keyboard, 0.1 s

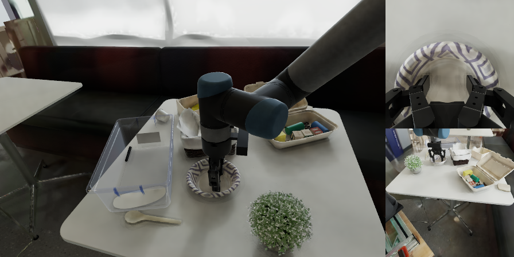R 30 491 475, 0 100 0, -23 0 -97, 58. Camera 517, -5 55 83, 100 8 0

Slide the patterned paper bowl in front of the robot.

> d16 s4
